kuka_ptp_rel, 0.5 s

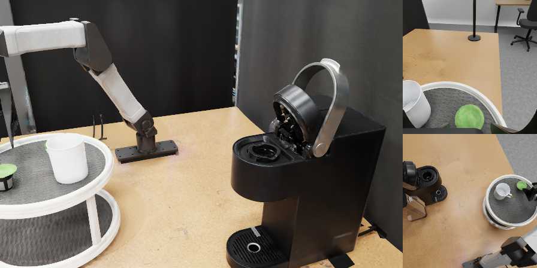R joints -68 119 121 -66 -66 -61, 300 -364 254, 91 18 -37, 19 -98 -2, 60. Camera 1026 -206 603, -83 32 -45, 35 93 1

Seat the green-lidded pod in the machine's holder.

PTP_REL {A1 2.16, A2 -1.35, A3 -6.75, A4 9.45, A5 1.00, A6 4.50}
GRIP(60.3)
